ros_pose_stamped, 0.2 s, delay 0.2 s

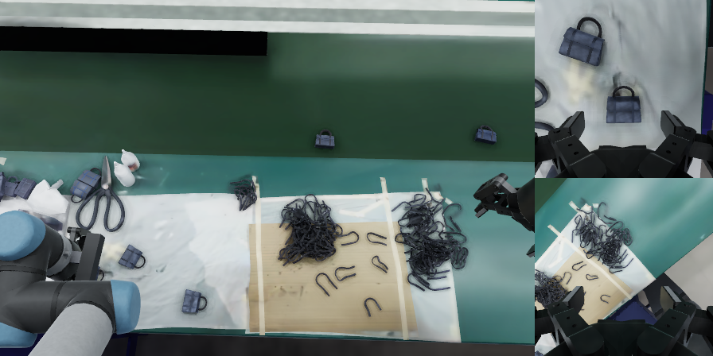R 324 -302 300, -3 0 -100, -67 -74 2, 85. L 291 448 41, 0 0 -100, -100 7 0, 85. Camera 121 65 988, 38 1 -93, 3 -100 0
right_pose: {position: {x: 0.3243, y: -0.3022, z: 0.3000}, orientation: {x: 0.933, y: -0.359, z: -0.015, w: 0.007}}
right_gripper: {position: 0.0850}
left_pose: {position: {x: 0.2909, y: 0.4481, z: 0.0406}, orientation: {x: 0.680, y: -0.733, z: -0.002, w: 0.002}}
left_gripper: {position: 0.0849}

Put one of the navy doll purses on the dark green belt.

right_pose: {position: {x: 0.3242, y: -0.3021, z: 0.2998}, orientation: {x: 0.933, y: -0.359, z: -0.015, w: 0.007}}
left_pose: {position: {x: 0.2891, y: 0.4491, z: 0.0214}, orientation: {x: 0.682, y: -0.732, z: -0.001, w: 0.000}}
left_gripper: {position: 0.0600}
